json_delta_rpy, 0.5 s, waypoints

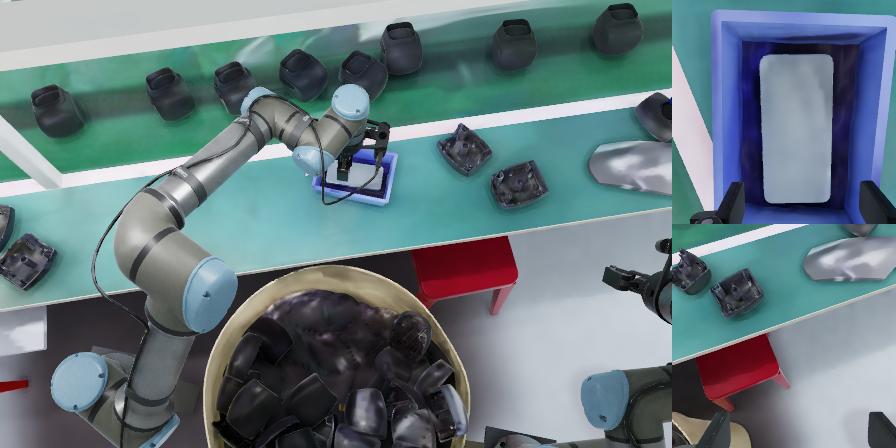R 375 -536 416, 46 0 -89, 0 -100 0, 87. L 629 41 107, 0 0 -100, -100 -3 0, 76. Camera 27 -50 1485, 30 6 -95, 19 -98 0

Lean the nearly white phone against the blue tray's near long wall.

{"left": {"position": {"x": 0.3, "y": 0.7, "z": -71.5}, "rotation": {"roll": 0.1, "pitch": 0.0, "yaw": 0.1}}}
